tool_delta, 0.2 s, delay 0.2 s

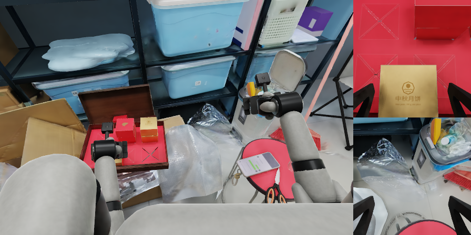R 326 474 540, 11 64 76, 98 -19 2, 89. L -277 634 420, -16 82 55, 98 9 15, 88. Base. Camera 720, 0 72 70, 100 1 0

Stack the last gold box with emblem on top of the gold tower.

R500500500500500500499 L492498501500500500501 B500500500
